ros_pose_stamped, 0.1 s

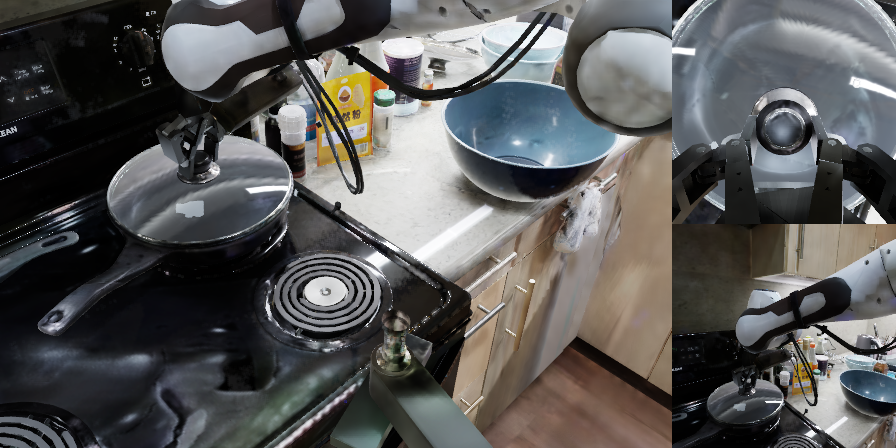R 797 261 170, 24 7 -97, 31 -95 0, 46. Camera 82 571 667, 61 -48 -63, -62 -79 0
pose: {position: {x: 0.7967, y: 0.2607, z: 0.1704}, orientation: {x: -0.980, y: -0.155, z: -0.123, w: 0.017}}
gripper: {position: 0.0459}

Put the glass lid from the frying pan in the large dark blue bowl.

pose: {position: {x: 0.7850, y: 0.2533, z: 0.1968}, orientation: {x: -0.979, y: -0.155, z: -0.127, w: 0.019}}
gripper: {position: 0.0060}
